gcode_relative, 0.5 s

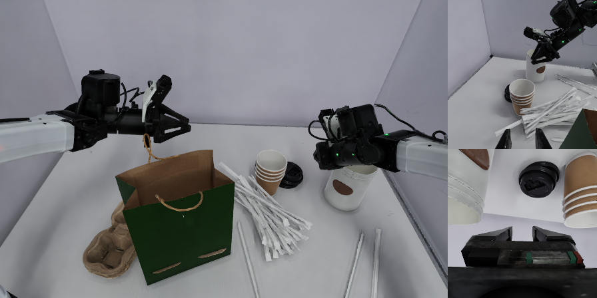R 414 -255 173, 70 13 -70, -22 97 -4, 27. L 375 102 289, 23 -95 -21, -97 -24 0, 22. Camera -149 14 676, 75 -1 -66, 2 -100 3

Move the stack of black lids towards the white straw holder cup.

T1 G91 G1 X25.5 Y1.5 Z4.0 A-1.3 B5.2 C19.3 S51.7
T2 G91 G1 X0.0 Y0.0 Z0.0 A0.0 B0.0 C0.0 S22.4
